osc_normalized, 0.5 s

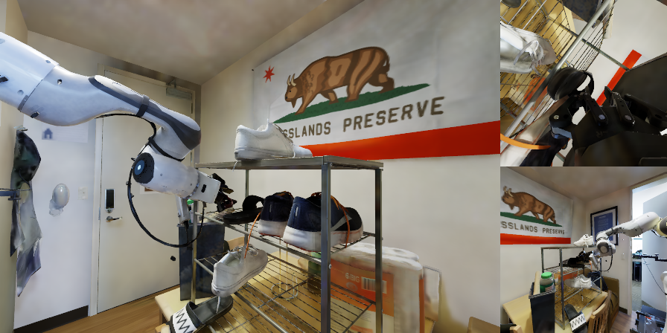R 683 76 504, 91 30 -28, 6 59 81, 41. Camera 264 -516 594, 65 76 3, 76 -65 2

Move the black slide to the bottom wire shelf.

[0.325, 0.064, -0.086, 0.016, -0.022, -0.016, 0.08]
